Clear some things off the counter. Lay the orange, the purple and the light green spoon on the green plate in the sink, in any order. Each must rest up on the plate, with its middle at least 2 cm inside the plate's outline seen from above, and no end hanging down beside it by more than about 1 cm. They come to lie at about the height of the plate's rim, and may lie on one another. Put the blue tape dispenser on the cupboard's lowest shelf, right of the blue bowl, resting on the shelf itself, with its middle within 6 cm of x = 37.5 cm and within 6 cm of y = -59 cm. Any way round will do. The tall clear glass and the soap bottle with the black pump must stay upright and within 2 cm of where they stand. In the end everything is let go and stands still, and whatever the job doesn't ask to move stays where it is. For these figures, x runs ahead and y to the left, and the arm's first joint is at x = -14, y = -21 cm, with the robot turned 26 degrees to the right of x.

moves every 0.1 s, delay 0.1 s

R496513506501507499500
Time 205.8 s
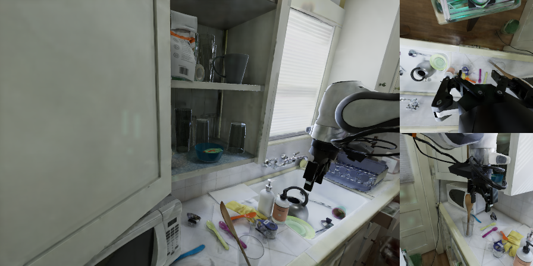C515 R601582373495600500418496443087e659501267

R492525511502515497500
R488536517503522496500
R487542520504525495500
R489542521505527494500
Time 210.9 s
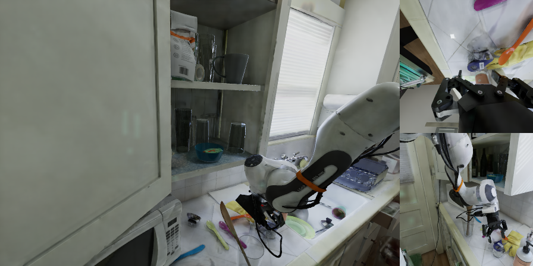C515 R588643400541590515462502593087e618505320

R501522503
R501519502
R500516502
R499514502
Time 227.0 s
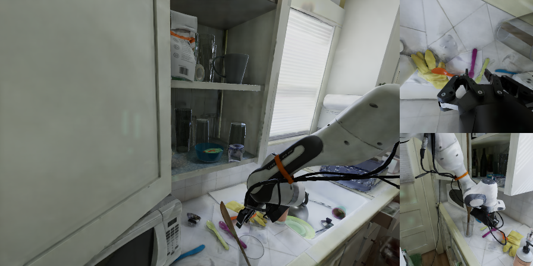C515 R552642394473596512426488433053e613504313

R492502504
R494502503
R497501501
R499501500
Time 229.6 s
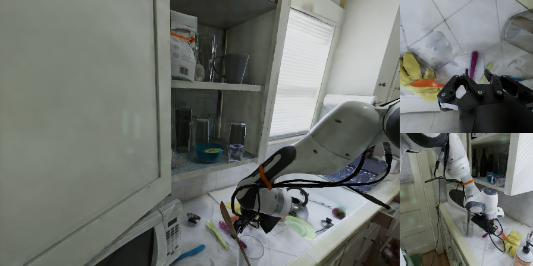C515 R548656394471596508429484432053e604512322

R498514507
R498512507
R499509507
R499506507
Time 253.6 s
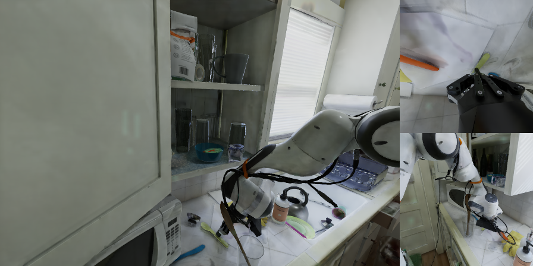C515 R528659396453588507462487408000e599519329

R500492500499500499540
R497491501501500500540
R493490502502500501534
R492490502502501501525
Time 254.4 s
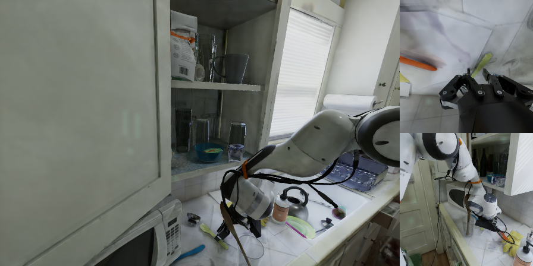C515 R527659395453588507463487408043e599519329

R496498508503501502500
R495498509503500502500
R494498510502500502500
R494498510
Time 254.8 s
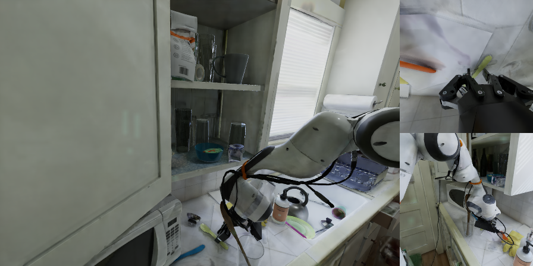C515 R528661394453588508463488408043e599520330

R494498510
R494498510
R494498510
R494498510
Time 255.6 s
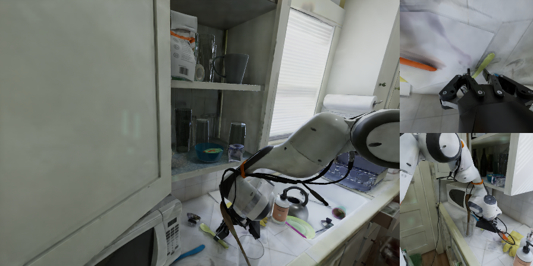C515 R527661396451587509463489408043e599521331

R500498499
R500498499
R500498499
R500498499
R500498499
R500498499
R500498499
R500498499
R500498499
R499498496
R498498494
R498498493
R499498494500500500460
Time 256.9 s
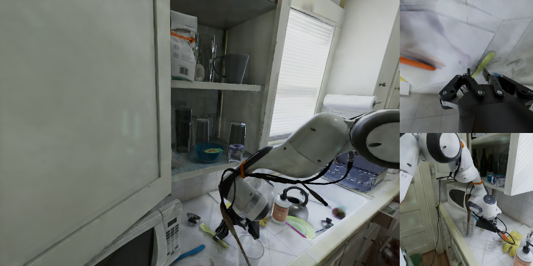C515 R526661396451587509463489408043e598521331

R501498496501500500460
R502499497501500499460
R503499497500500499467
R503499497500500499477
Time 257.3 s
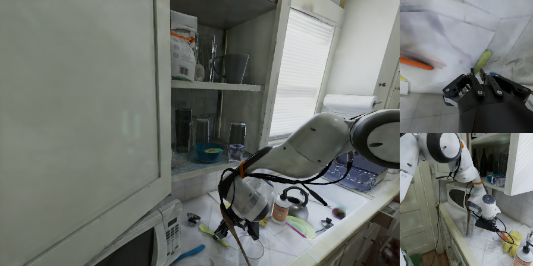C515 R525661396451587510463489408019e598521331

R503499497500500499485
R503499498500500499485
R503499498500500500485
R502499498
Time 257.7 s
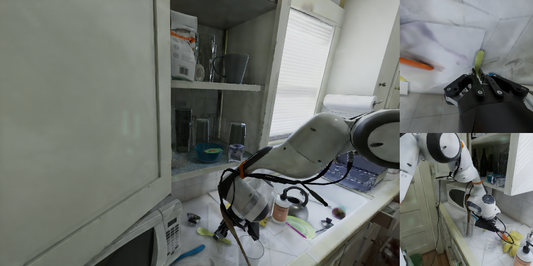C515 R525661395451587510463490408015e598521331

R502499499
hold
hold
hold
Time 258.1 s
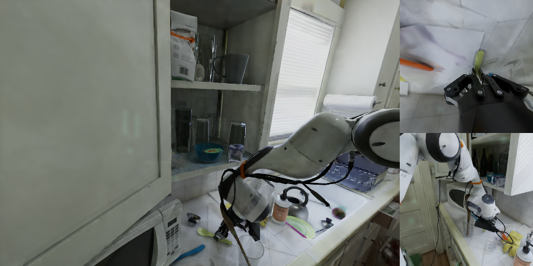C515 R526661395452587510463490408015e598520330

hold
hold
hold
R503488501
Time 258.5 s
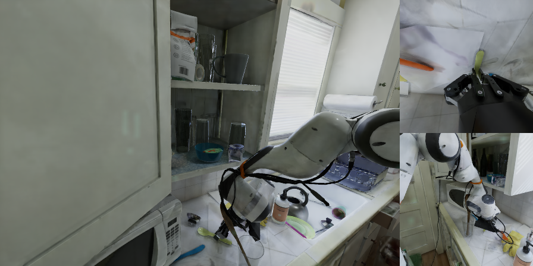C515 R526661395451587510462490408015e599520330

R508477500
R517462498500501500490
R525450494
R534452489497503499490
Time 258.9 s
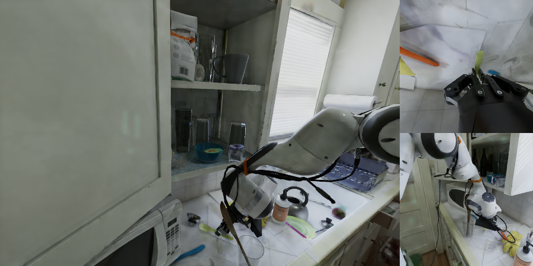C515 R527657396451587512462491408015e600518329

R541459485496505498490
R544468483496506498490
R546477482496507497490
R547482483496507497490
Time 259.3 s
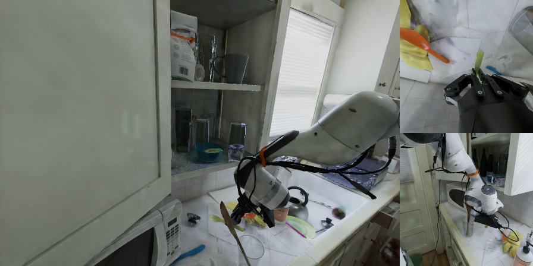C515 R539643396453587515458492410015e609508319

R546485484496507498490
R547485485497508498490
R547484486497508498490
R546484488497508498490
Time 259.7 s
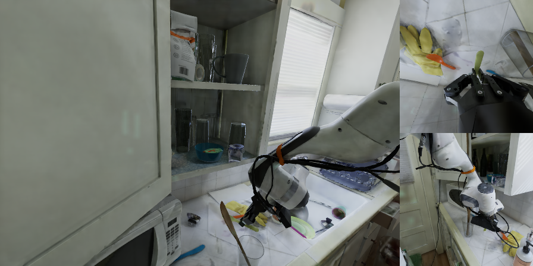C515 R553639392456588517451492413015e617503312

R547483489498508498490
R547483490498509498490
R546483490498509498490
R546482490498509498490
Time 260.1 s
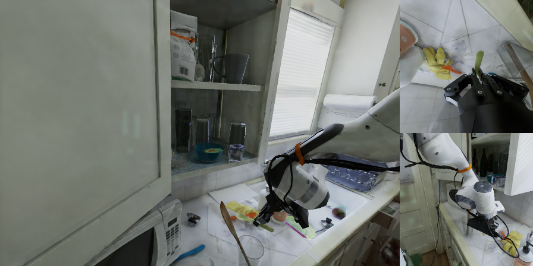C515 R567636390459589519444492417015e624499305

R547482490499509498490
R546482491499509498490
R546482491499509498490
R547481491499509498490
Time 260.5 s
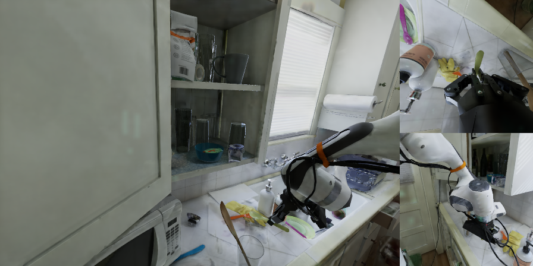C515 R581632388463590522438494422015e632497297

R545482491499509499490
R546482491498509499490
R546482492498509499490
R546482494498509499490
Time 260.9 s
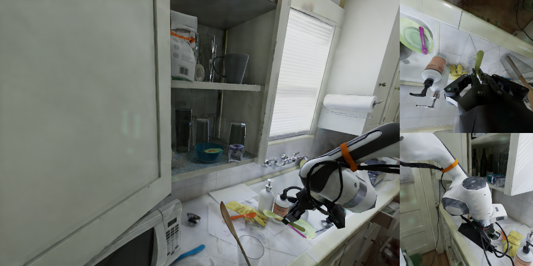C515 R595628386467591525431495427015e638496287

R547482496499509498490
R547483498499509498490
R547484500499509498490
R547485505499509498490
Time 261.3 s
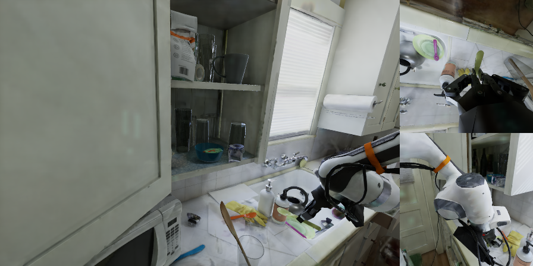C515 R609625385470592527426496433015e641496278

R548487509499509498490
R546489512498509497490
R545491518498509497490
R544492524498509497490
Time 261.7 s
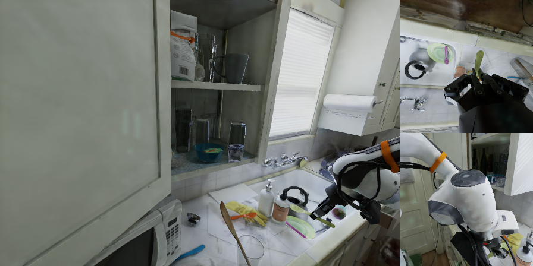C515 R621622386473592529422497438015e642497273

R542493529498509498490
R539497537497508498490
R537502543497507497490
R535505546496506497490
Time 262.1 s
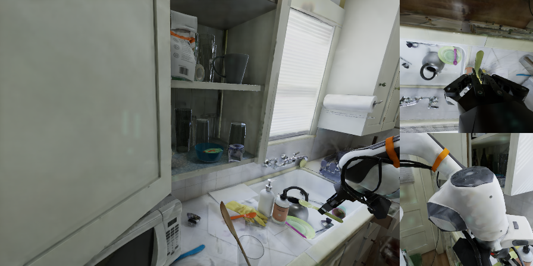C515 R632620391476592532417498445015e641497274

R532510551496505497490
R530512555497504496490
R528514556497503497490
R523516559498502497490
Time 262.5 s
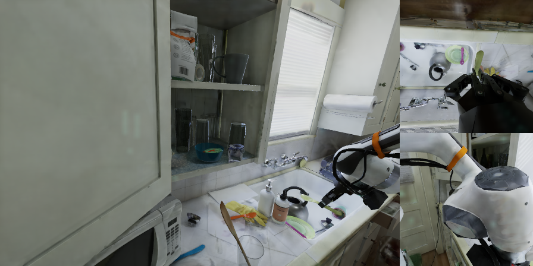C515 R641620402479592533413498450015e641496287

R519517560498501498490
R515521561498501498490
R513525560
R511532556
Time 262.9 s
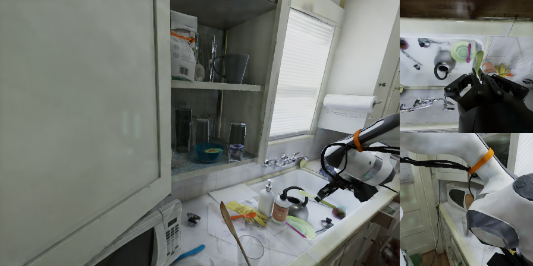C515 R646623415481593533412499452015e639497302

R510538553499501498490
R508544546
R507549542
R504553535
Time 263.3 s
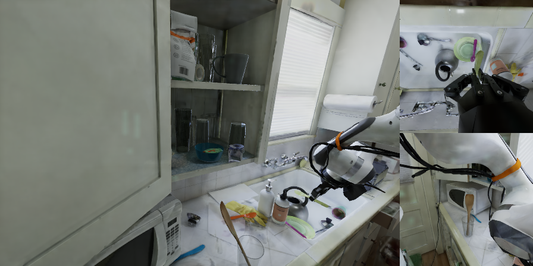C515 R648632425481593532412498453015e637501317

R503555529
R503556523
R503557519
R502557516
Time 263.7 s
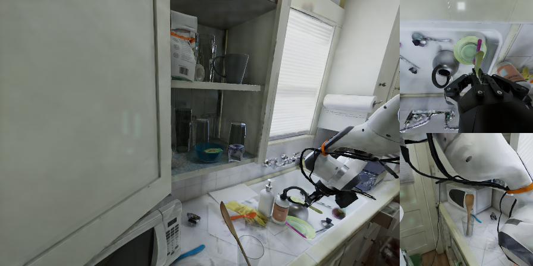C515 R648645430482593532411499454015e635508330

R501557515
R501557514e513536544
R500554514e516536541
R501543514
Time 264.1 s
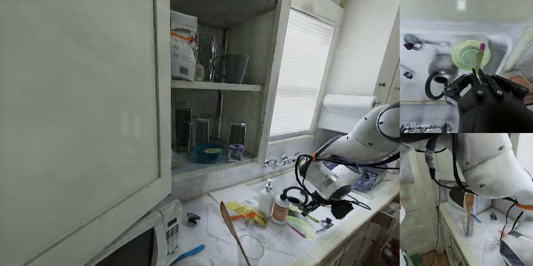C515 R648660430483593531412500453015e636515340

R501538514
R501533514
R500531513
R500528513
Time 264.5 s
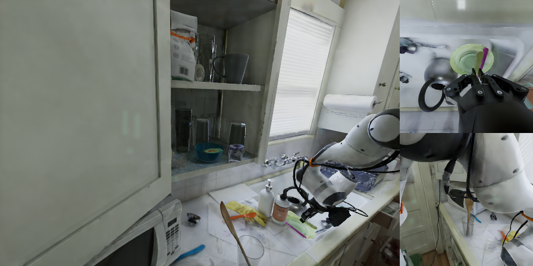C515 R648668430483594531412500453015e639520346

R500526512
R500523512
R500521512
R501520512
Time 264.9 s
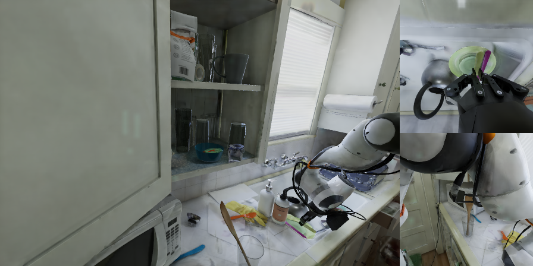C515 R647674430483594531412500453015e640524349

R501519511
R501519511
R501517511
R500514511
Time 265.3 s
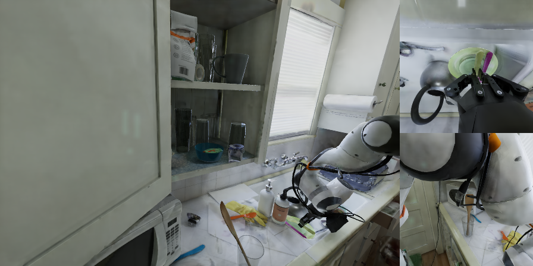C515 R648677430483594531412500453015e641526351

R500511510
R500509510
R500509510
R501508508
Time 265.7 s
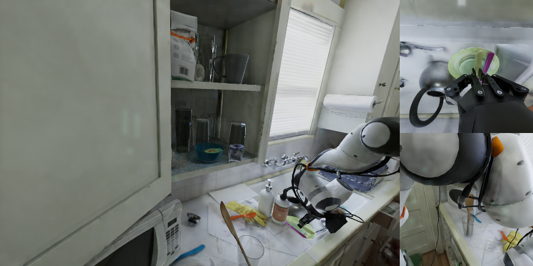C515 R647678431483593532412500453015e642527352

R501507506
R501504503
hold
hold
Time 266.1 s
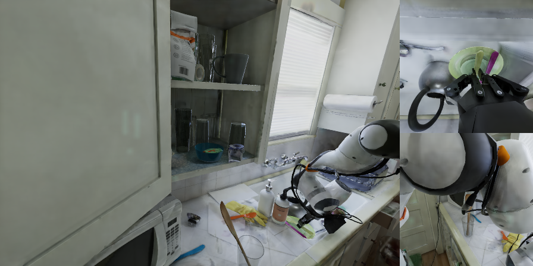C515 R648681433483593532412500453015e643530354

R499498499
R499498498
R499498498
R500498498
R500498498
R500498498
R500498498
R500498498
R500498498499500500514
R500498498499500500511
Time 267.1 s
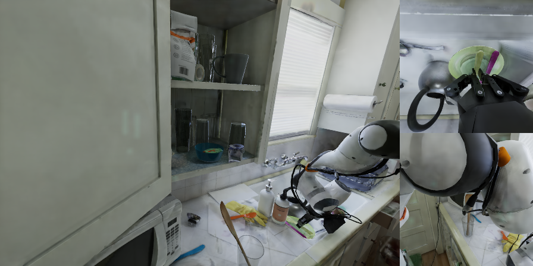C515 R648681433483593532412500453015e643530354

R500498498499500500511
R499498498499500500505
R499499498
R498499497
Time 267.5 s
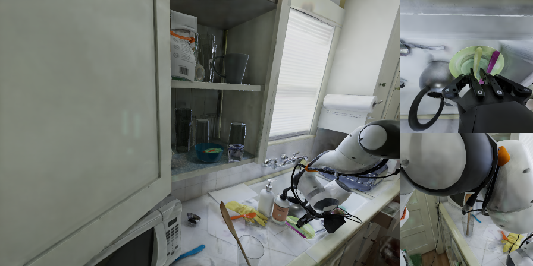C515 R648680434483593532412500453026e643530354

R498500497
R498500498
hold
hold
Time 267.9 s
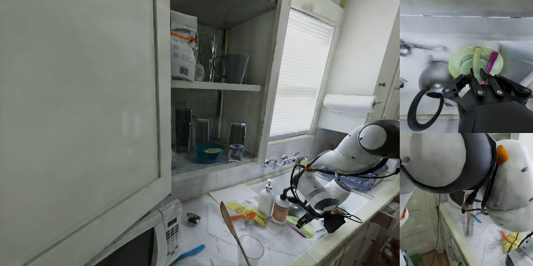C515 R648680433484593532412500453026e642529354

hold
hold
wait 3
R502485498
R503471495
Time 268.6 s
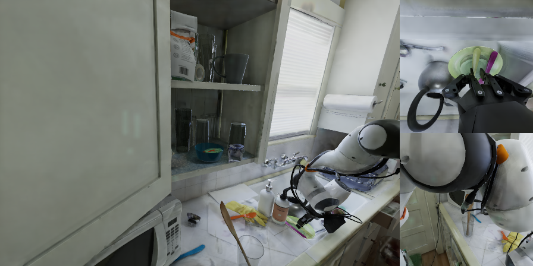C515 R648680433483593531412499453026e642529353

R505449490
R505432485
R497425475501498500500
R488424467501497501500
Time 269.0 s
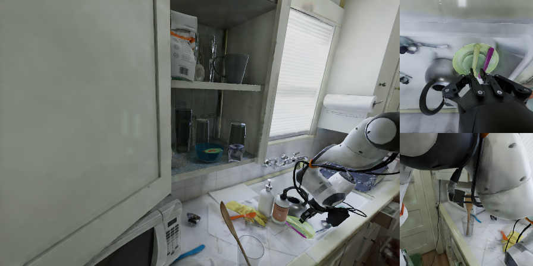C515 R650668432483593531412500453026e640521346

R478439461500495501500
R472454459500494501500
R468470459500493500500
R466481461500493500500
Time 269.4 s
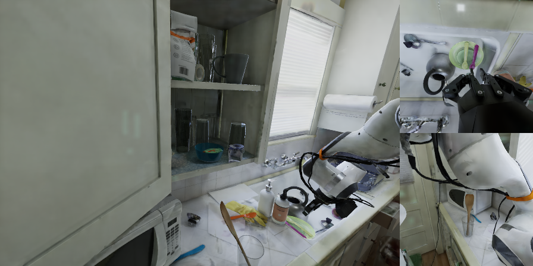C515 R644651423480593531414499449026e637508330

R464488465500492499506
R462490468501492499506
R461491472502492499506
R461491475503492499500
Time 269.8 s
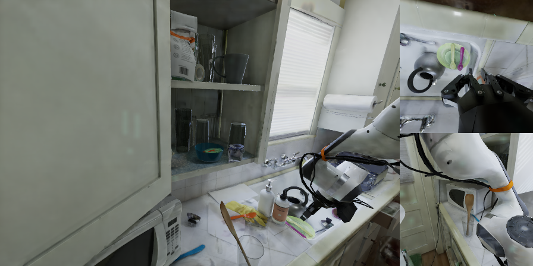C515 R632648412477594527419497442032e634503321

R461490478503492499500
R461490480504492499500
R460491483504492499500
R459491485505492499500
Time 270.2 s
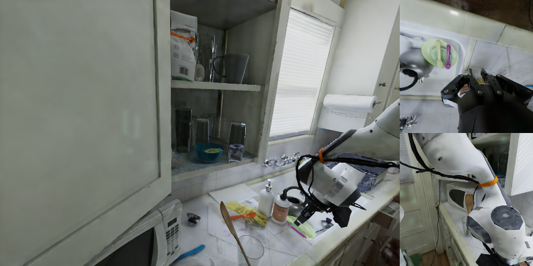C515 R619647403474593524424496435033e632501315

R458492488505491499500
R457493490505491499500
R456493493505490499505
R456494495505490499505
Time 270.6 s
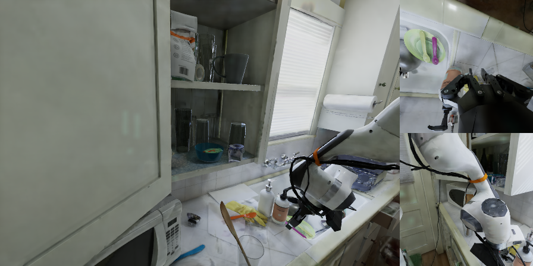C515 R606646397471593523430496429033e629500312

R455495498505491499500
R454496500505492499500
R452496504504492500500
R449497507504493500500
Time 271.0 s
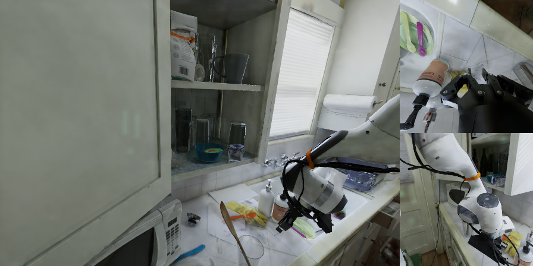C515 R592645393469593521438497422038e626500310

R447498512504493501500
R447501516504493500500
R446504519503493500500
R446506521503493500500
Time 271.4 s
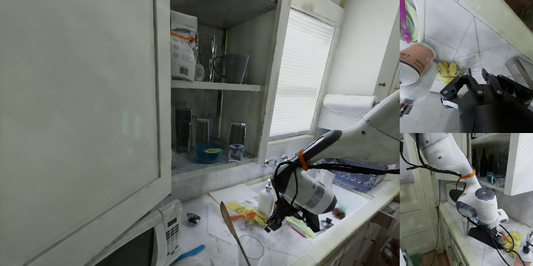C515 R578643392467592519445497417038e624500310

R448508523503494500500
R453508523503495501500
R459508522503496501500
R470507521503498501500
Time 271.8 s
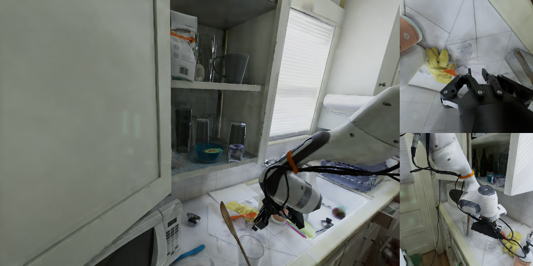C515 R566644394465592517451498413038e620502315

R474506520503498500500
R476506519503498500500
R477505518503499500500
R478505518
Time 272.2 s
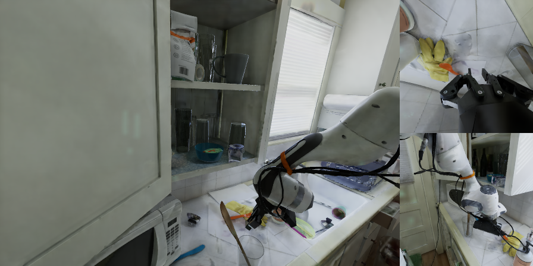C515 R560644396464592516454498411038e619504318

R480505518503499501500
R482505518
R483505518
R482505517
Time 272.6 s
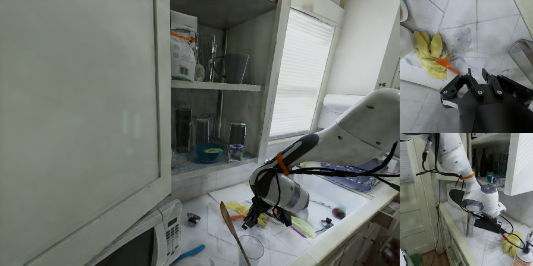C515 R557645396464592516455498411038e617505319

R484504516
R487504515
R490504515
R492504515
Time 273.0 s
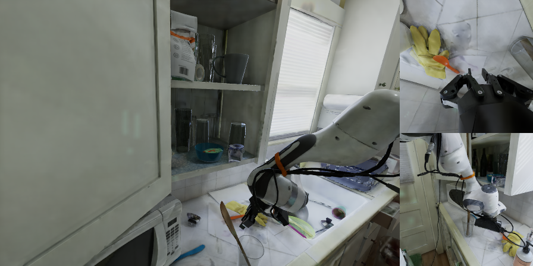C515 R554645397464592516456498410038e617506320

R492504515
R492504515
R492504512
R495504508
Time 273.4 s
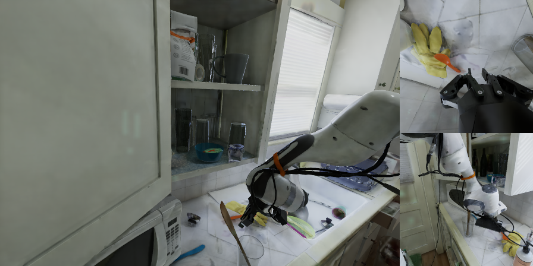C515 R553645399464591517455499410038e616506321

R497502505
R499500502
hold
R501498499
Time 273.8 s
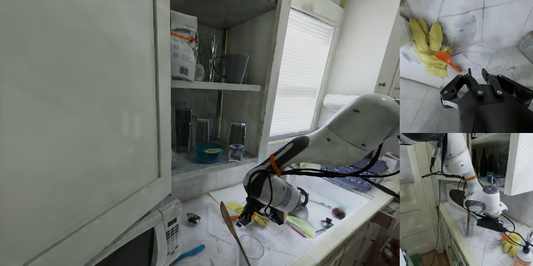C515 R552646401463591519455500411038e615508323

R501498498
R502498498
R502498498
R502498498
R502498498
R502498498
R502498498
R498508499
R494517501
R491526503
R487535505
R486537507
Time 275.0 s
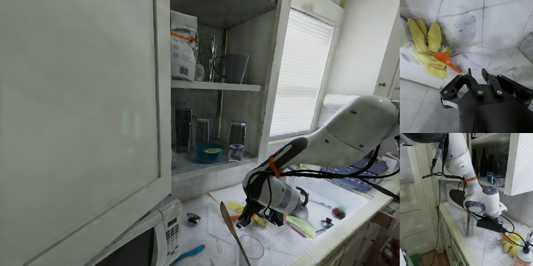C515 R551649401464591519455501411038e614509325

R486536509
R489530510
R491524510
R493519509
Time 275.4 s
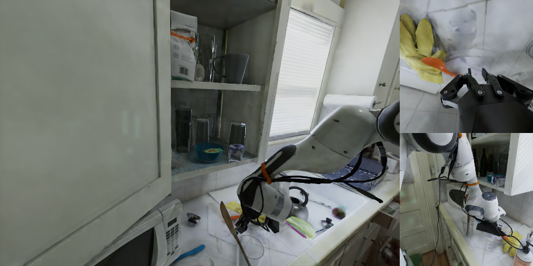C515 R549657401465592518455501411038e611514331

R494517507
R494513506
R495511505
R497508502500501502500
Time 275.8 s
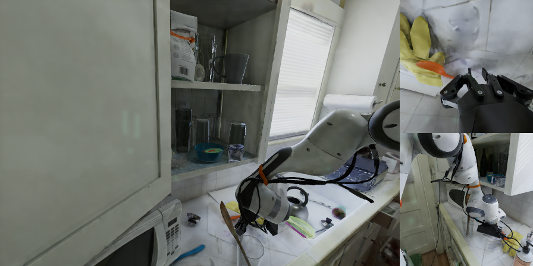C515 R549660402465592519455501411038e611516334

R499506499500504502500
R501506497500505502500
R504506494499506501500
R506507492499507501500
